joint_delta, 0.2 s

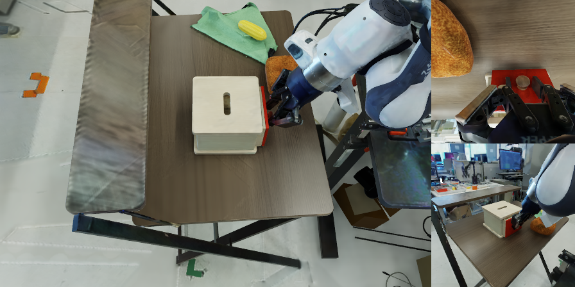R joints 12 38 6 -134 25 201 -14, 565 120 58, 43 4 -90, -9 100 0, 42. Camera 661 558 755, 3 -45 -89, -100 -8 0

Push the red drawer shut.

R513516486534502481495499
